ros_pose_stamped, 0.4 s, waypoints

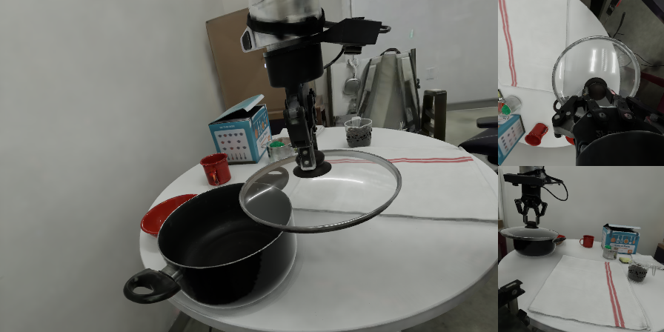R 454 184 197, -3 -2 -100, -58 82 0, 46. Camera 188 457 362, 79 -48 -39, -58 -78 -22
pose: {position: {x: 0.4539, y: 0.1841, z: 0.1967}, orientation: {x: 0.302, y: -0.953, z: 0.004, w: 0.017}}
gripper: {position: 0.0457}

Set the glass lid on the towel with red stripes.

pose: {position: {x: 0.3974, y: 0.1264, z: 0.1993}, orientation: {x: 0.300, y: -0.954, z: 0.002, w: 0.001}}
gripper: {position: 0.0053}
